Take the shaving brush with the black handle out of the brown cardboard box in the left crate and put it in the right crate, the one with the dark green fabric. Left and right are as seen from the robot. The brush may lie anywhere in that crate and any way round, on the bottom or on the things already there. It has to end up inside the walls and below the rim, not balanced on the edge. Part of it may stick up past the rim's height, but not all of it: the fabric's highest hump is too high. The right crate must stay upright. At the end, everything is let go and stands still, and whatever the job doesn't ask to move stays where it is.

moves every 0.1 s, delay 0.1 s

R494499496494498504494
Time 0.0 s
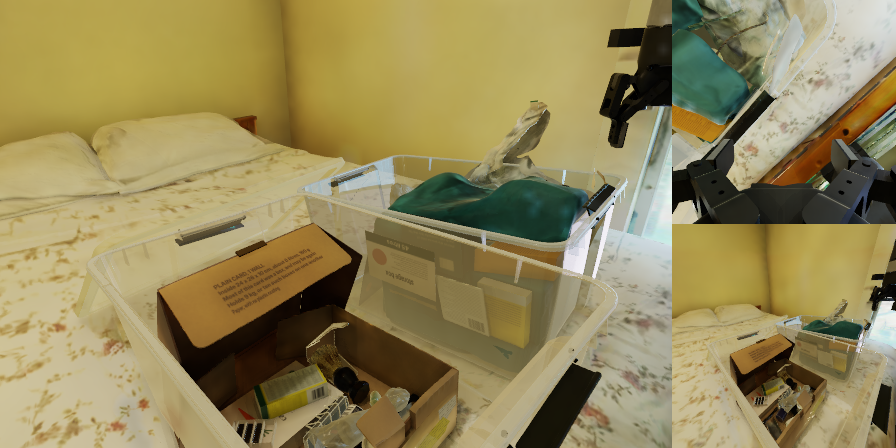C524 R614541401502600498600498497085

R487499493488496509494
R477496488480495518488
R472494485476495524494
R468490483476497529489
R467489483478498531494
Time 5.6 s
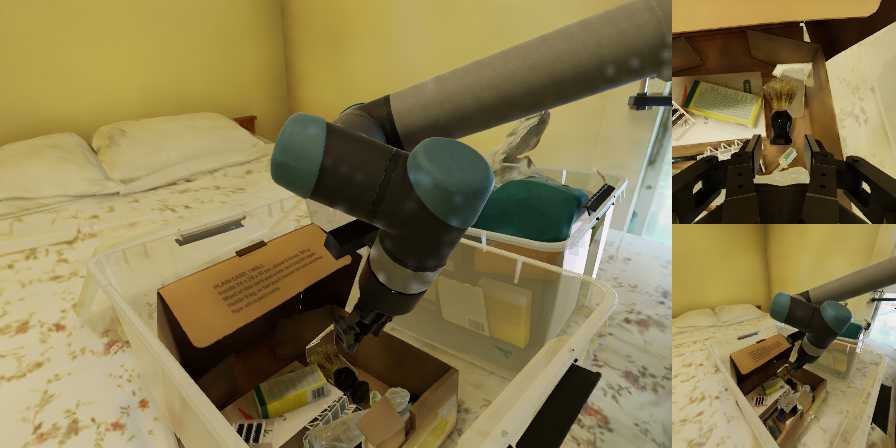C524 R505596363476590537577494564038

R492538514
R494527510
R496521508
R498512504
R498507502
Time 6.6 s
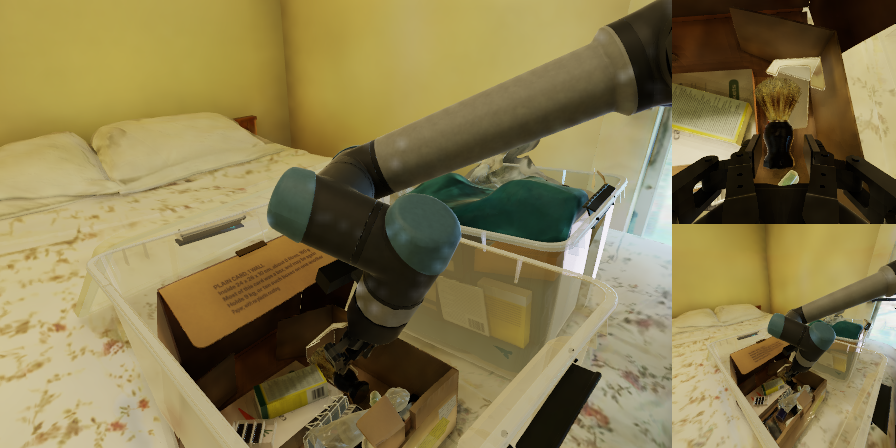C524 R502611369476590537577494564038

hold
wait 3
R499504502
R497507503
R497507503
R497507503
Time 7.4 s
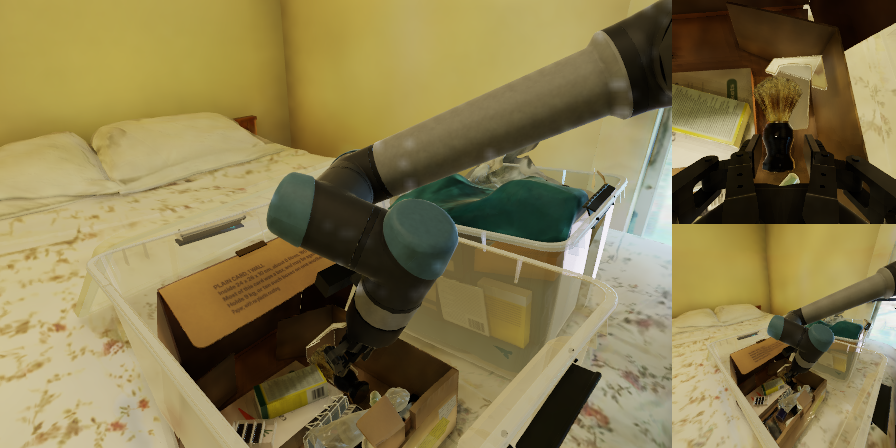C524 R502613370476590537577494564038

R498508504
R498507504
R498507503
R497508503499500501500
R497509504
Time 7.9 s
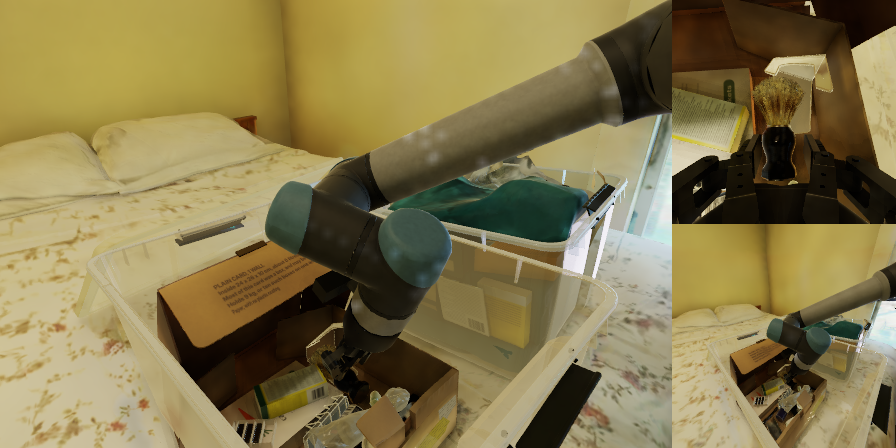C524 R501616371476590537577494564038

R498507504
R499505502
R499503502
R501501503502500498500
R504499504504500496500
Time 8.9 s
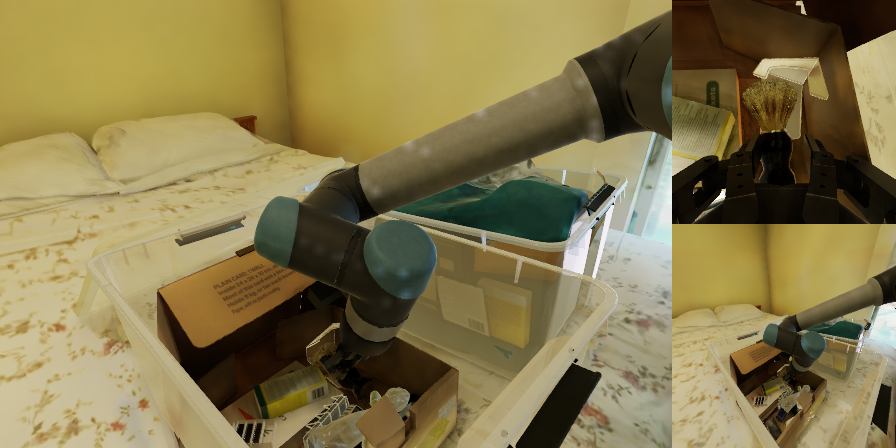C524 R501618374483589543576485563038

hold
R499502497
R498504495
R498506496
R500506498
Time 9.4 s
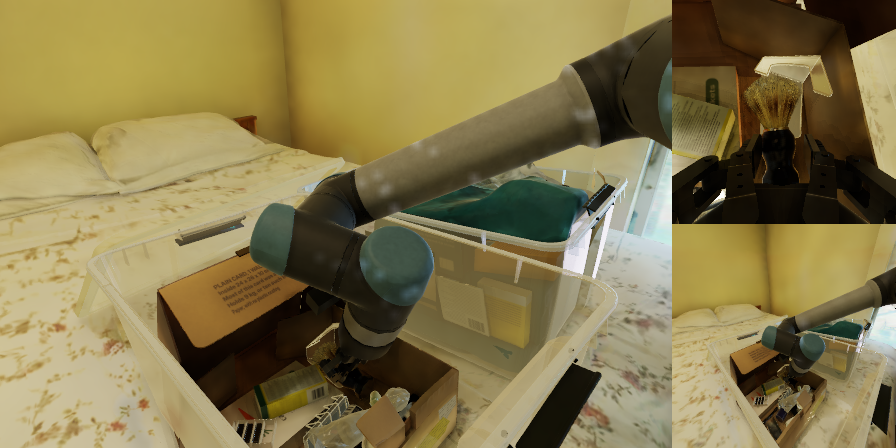C524 R501619374484589544576483562038

R502506500501500499500
R503505500501500498500
R504505501
R504504500501499498500
R503503500
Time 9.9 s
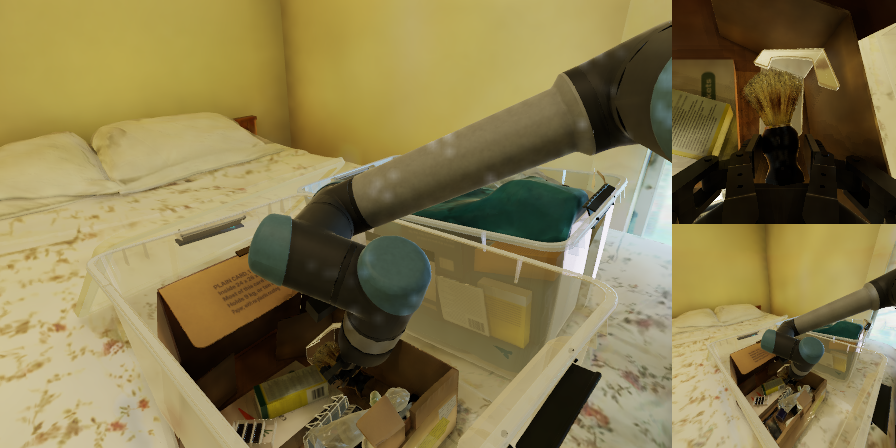C524 R502622374485588544576481562038

hold
hold
hold
R501500500500500500462
R500500500500500500462
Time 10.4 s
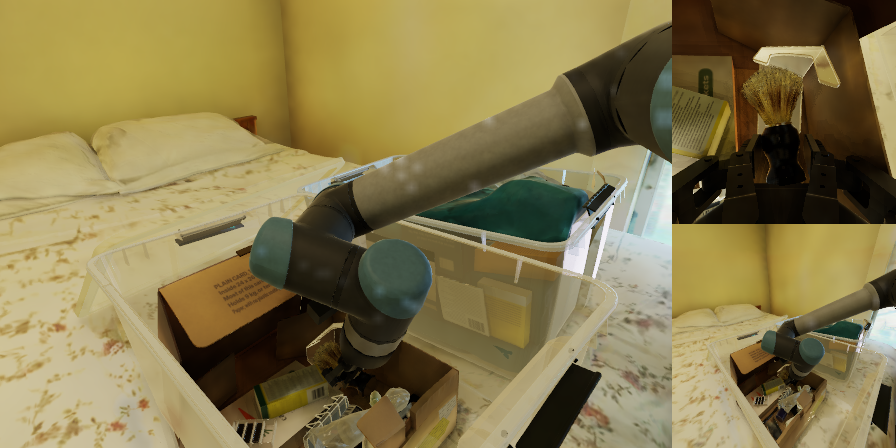C524 R502622374486588545575480563038

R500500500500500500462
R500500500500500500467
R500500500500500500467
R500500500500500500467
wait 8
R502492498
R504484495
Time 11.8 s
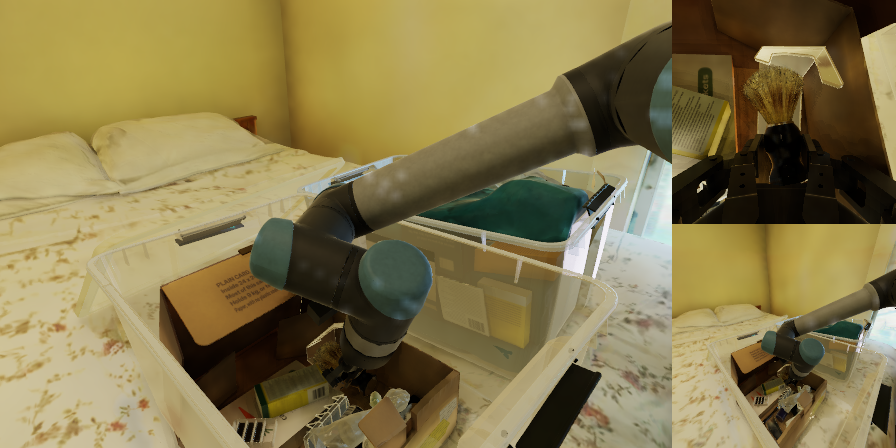C524 R503622374486588545575480563033

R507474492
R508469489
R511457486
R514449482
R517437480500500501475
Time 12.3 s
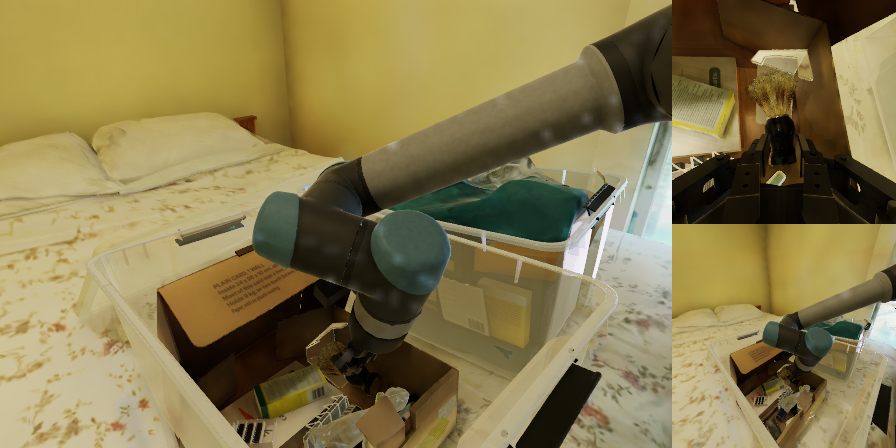C524 R506610369486588545575480563020

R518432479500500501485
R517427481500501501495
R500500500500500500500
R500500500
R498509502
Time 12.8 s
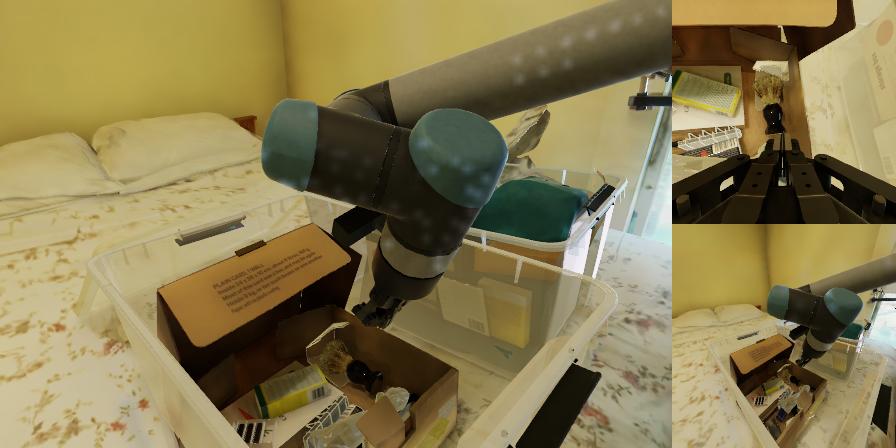C524 R512588362486588545576480562001

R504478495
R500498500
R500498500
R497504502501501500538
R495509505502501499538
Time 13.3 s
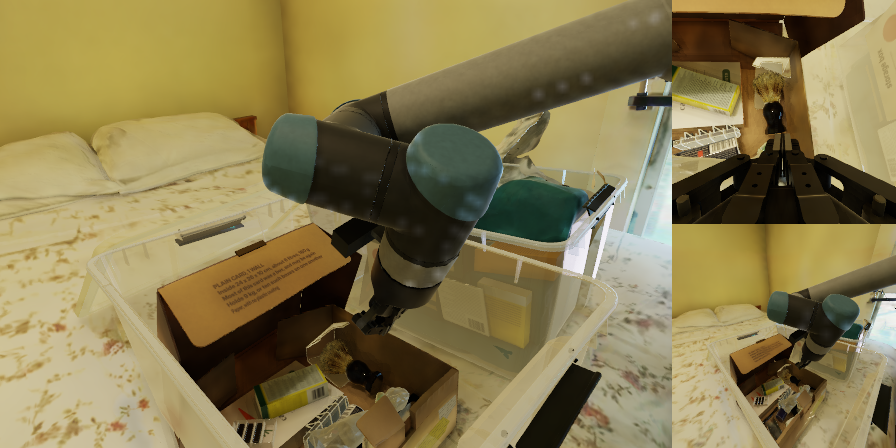C524 R512591363486588545575480563001

R491519508503502497538
R490525510503502496526
R487531511504502495514
R487534512505502495500
R488532512505502495500
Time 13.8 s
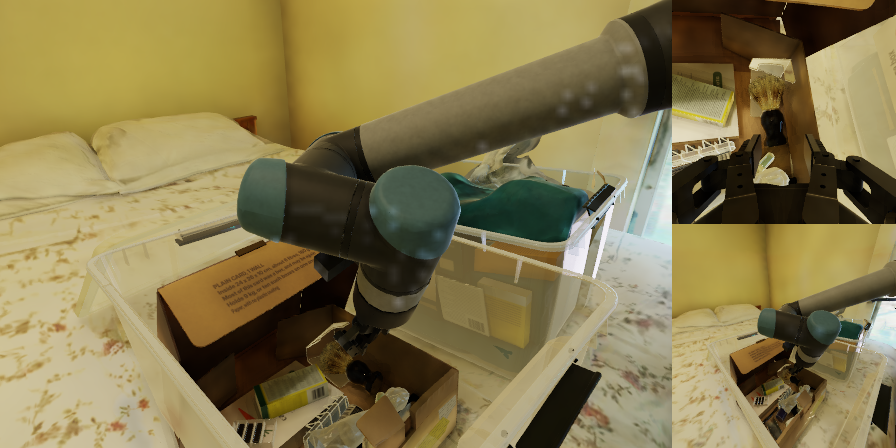C524 R508600367492587549575473560039

R490528510504503496500
R493520507502502497500
R495516505
R497508502
R499504501
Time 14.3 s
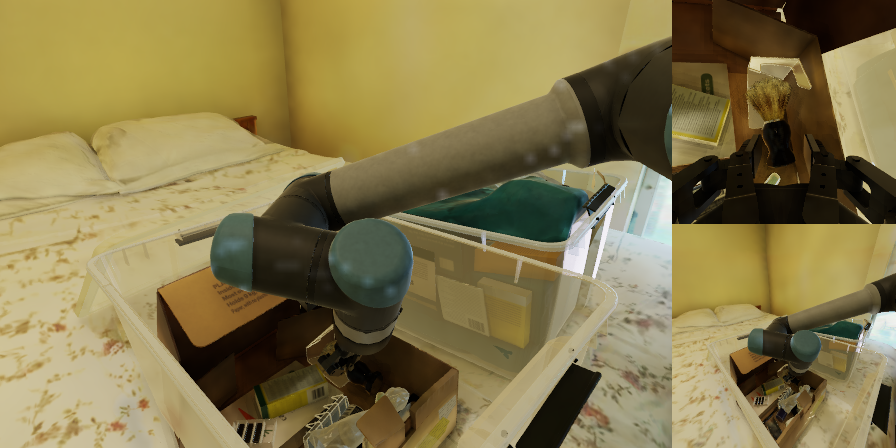C524 R505610370498585553576467556038

hold
hold
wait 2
R499505502
R499508504
R499510506501500501500
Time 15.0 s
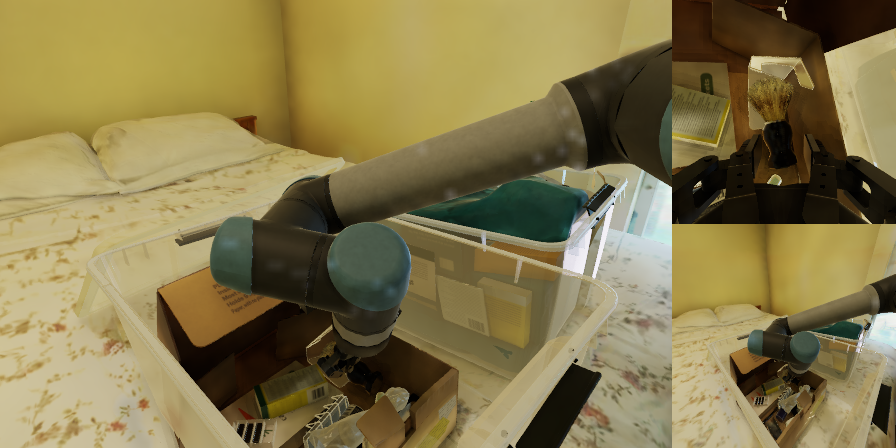C524 R504611371498585553576467556038

R500510506
R500511506
R500511506500499501500
R501511507
R501510506
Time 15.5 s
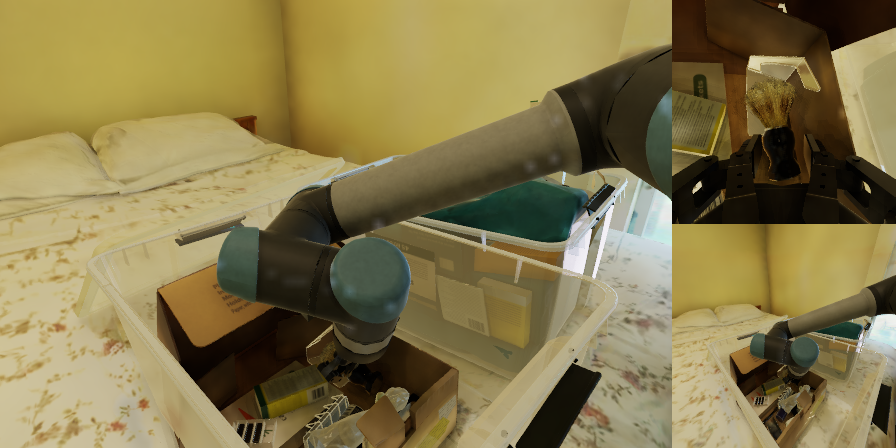C524 R504616373496584554576467557038

R500509504499500502500
R500511502
R501508501
R501505501499500501500
R501507501
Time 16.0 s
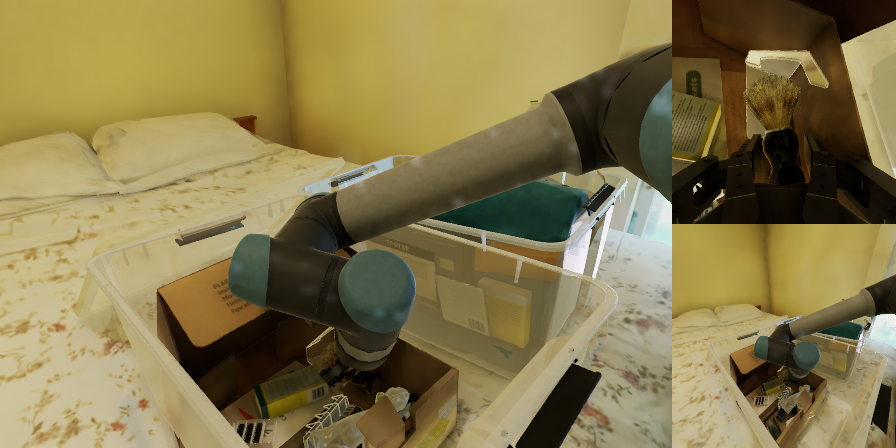C524 R504620375494585553576469557038

R501508501499500502500
R500507501
R501504501
hold
hold
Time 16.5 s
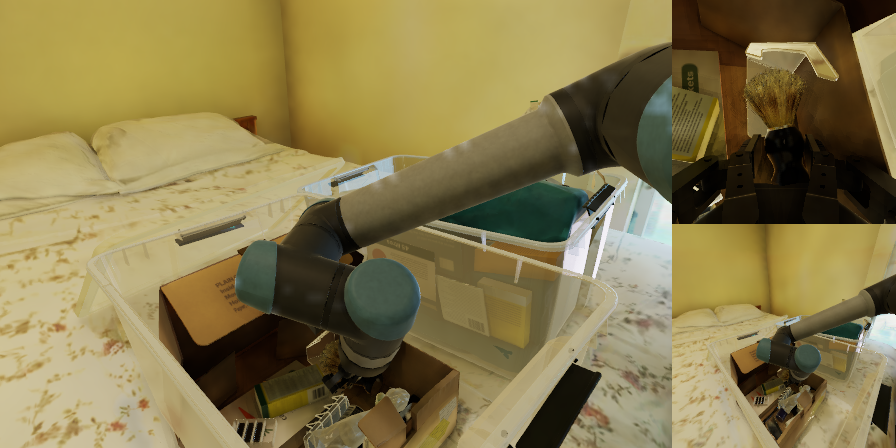C524 R504623375493585552577471557038

hold
hold
R500499500499500500461
R500499500499500500461
R500499500500500500462
R500499500500500500466
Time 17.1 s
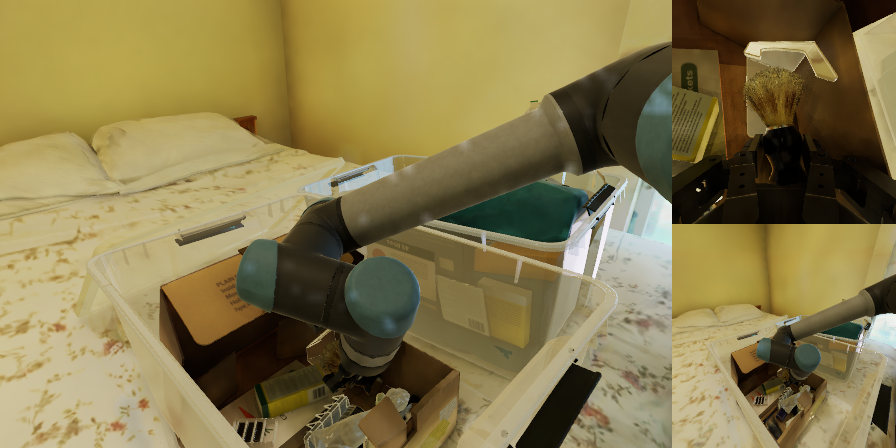C524 R504623375493585551577472558034

R500499500500500500466
R500499499500500500466
hold
hold
hold
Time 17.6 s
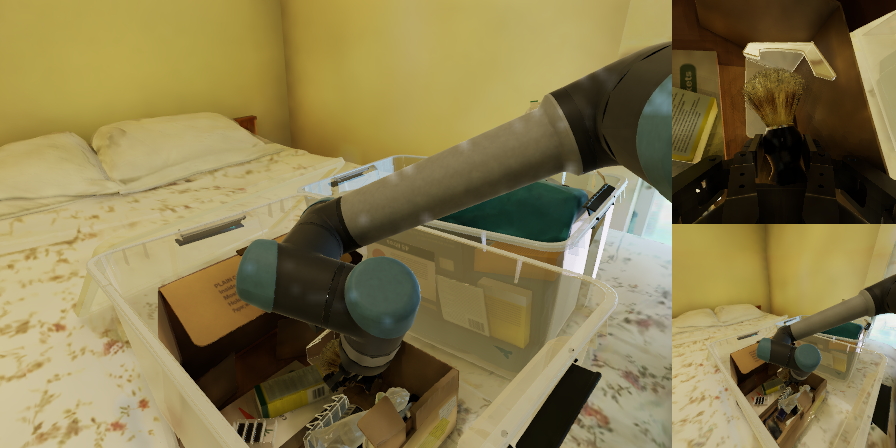C524 R504623375493585552577471557034

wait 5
R501495498
R502489497
R504484495
R505484495
R508478492
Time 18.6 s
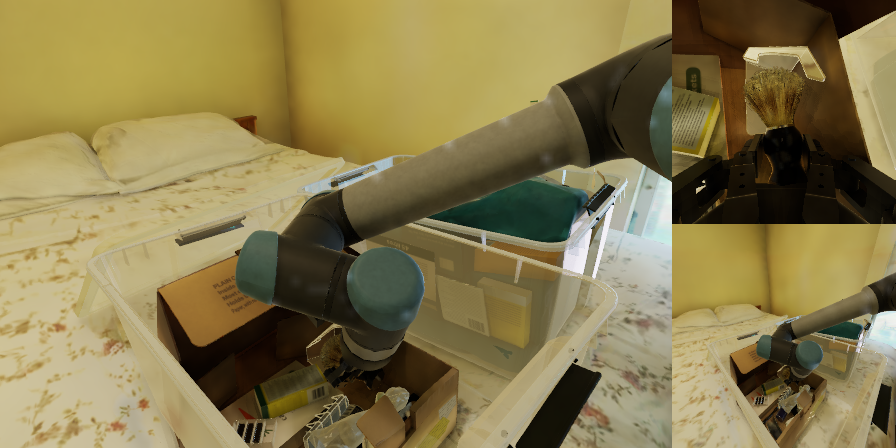C524 R505620374493585552577471557034

R510472490
R511466487
R511465487
R511461486
R511458486
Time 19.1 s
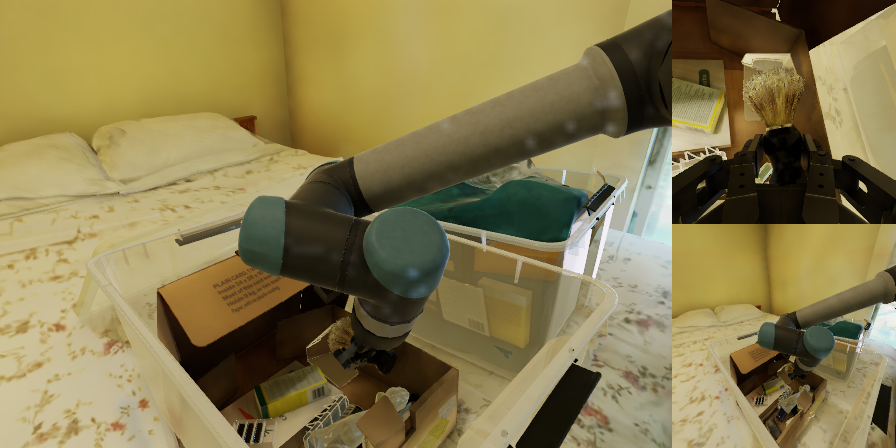C524 R509605369493585552577471557034

R512449483
R513443481
R513435484500499500490
R512432488499497500490
R510429497499490499490
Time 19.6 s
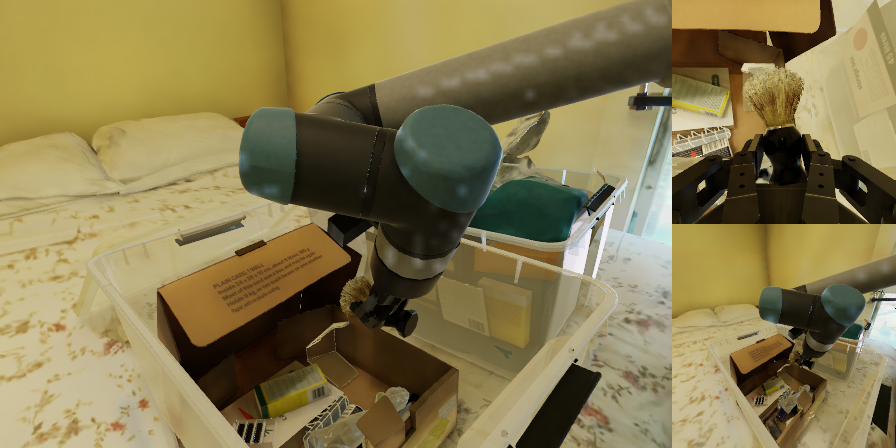C524 R514581361493585552576471558034

R509428503498485499490
R509431515498482499490
R511433522498484499490
R515449535498482498490
R517461543498480498490
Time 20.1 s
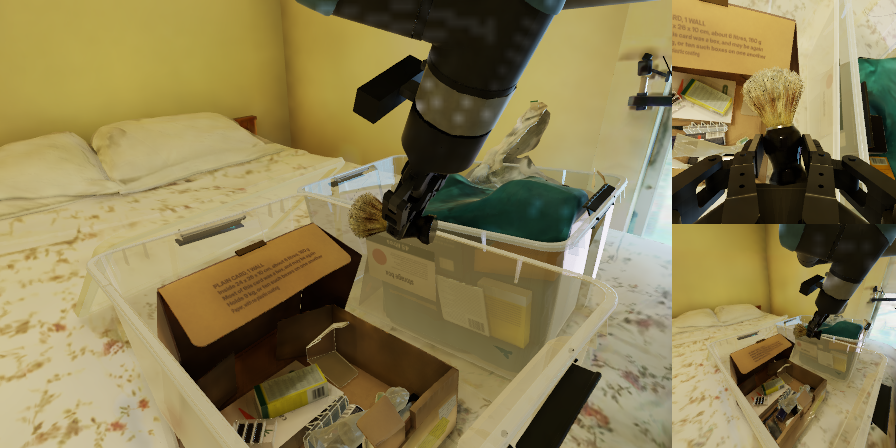C524 R519552364484587547563472573034

R519480550498476497490
R519488551498475497490
R521498557498474496490
R523501562498475496490
R525504567499475496490
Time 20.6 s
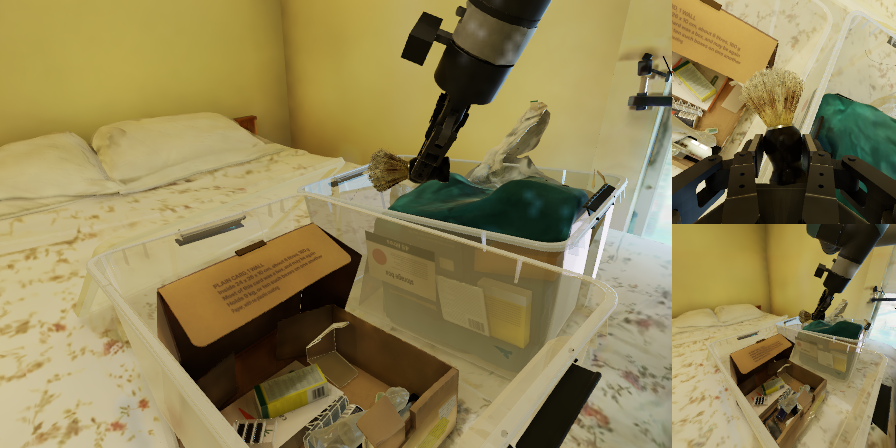C524 R528542388472589535527473592034

R525505567498475497490
R523505560498474497490
R520505553498474497490
R517509546499476497490
R515514544498479497490
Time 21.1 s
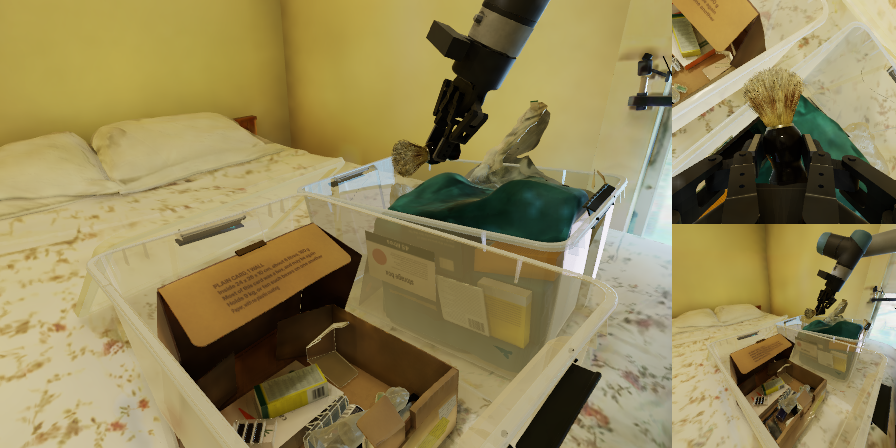C524 R538543413465591521491475596034

R515529542499487497490
R515541542499492498490
R511547532500497499490
R507544523499497499490
R503534511
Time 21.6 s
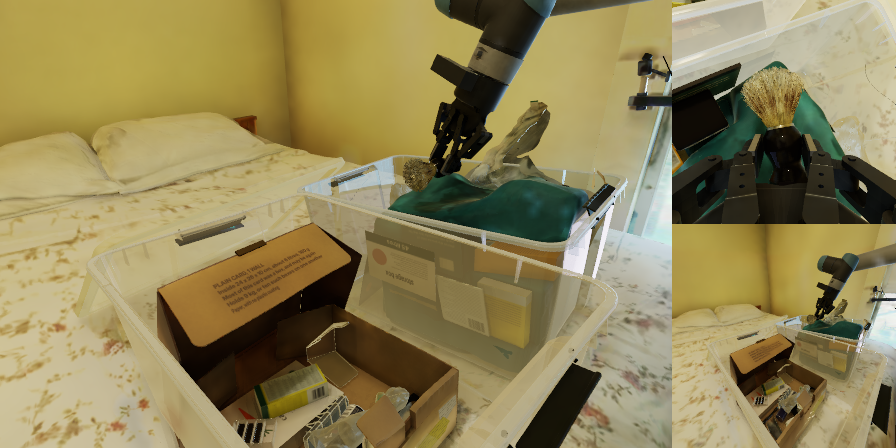C524 R545556432464593513470476592034

R503527508499498499490
R502516503
R501510503
R501505501
R501505501
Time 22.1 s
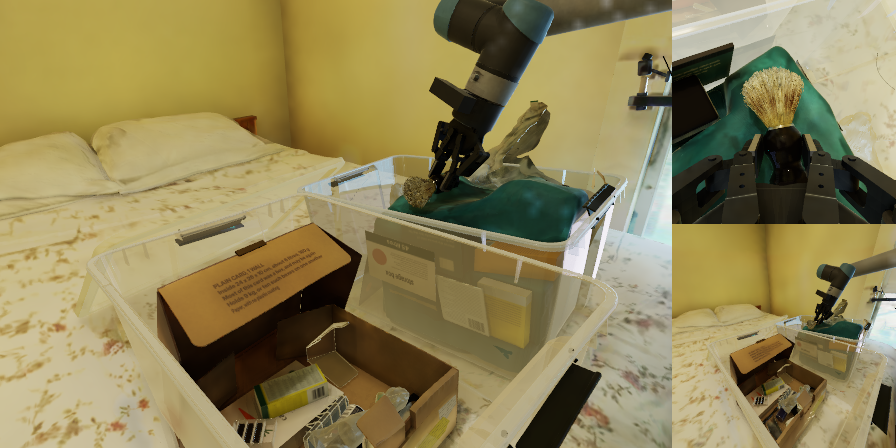C524 R546563434465593512468476592034

R501505501
R500504502
R500503501
hold
hold
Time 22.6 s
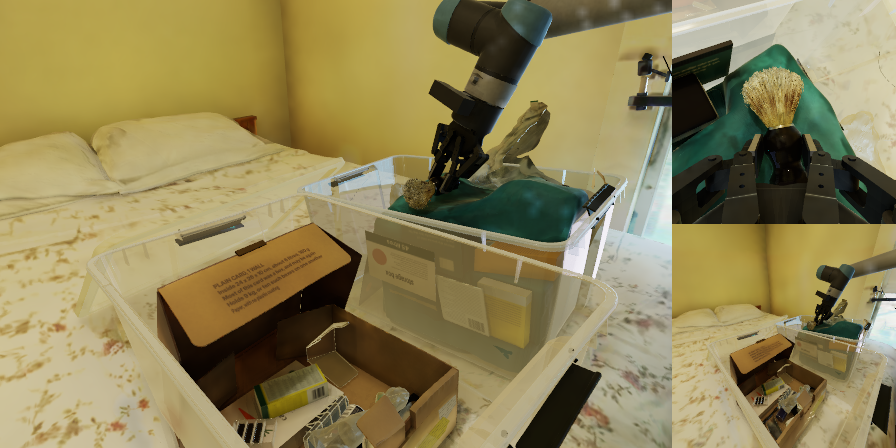C524 R546564434465593512468477592034

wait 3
R500502500
hold
R500502500
R500502500
R500502500
R500503500
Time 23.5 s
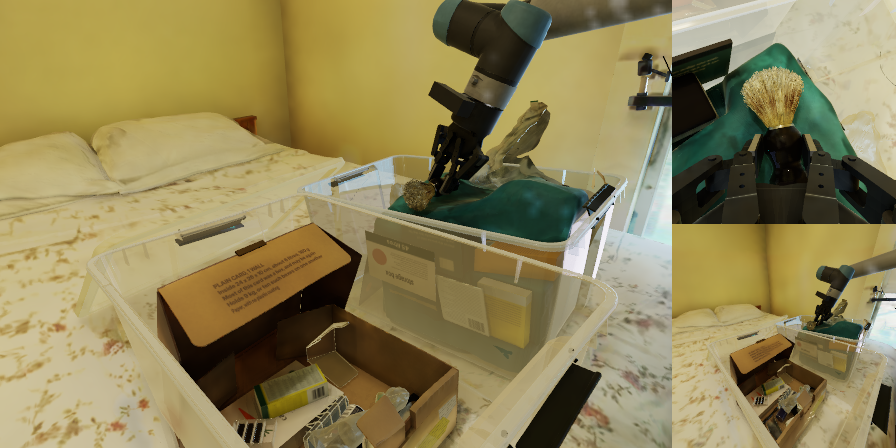C524 R546565434465593512468477592034

R500503500
R500503500
R500502500
R500502500
R501502500
